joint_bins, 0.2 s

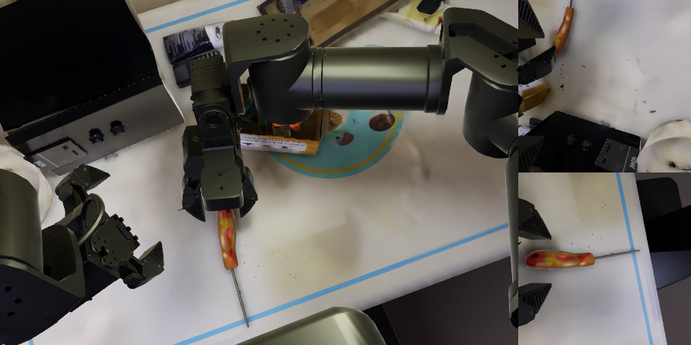R joints -68 -33 88 -93 -3 -15 87, 313 -20 70, -39 11 -92, 25 97 1, 55. L joints -98 47 -89 -134 -53 -72 -52, 333 95 195, 34 -26 -90, 92 27 27, 108. Camera 144 -16 970, 22 -9 -97, -37 -93 0

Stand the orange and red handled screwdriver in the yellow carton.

133 132 131 140 134 120 122 132 128 128 128 128 128 128 128 254
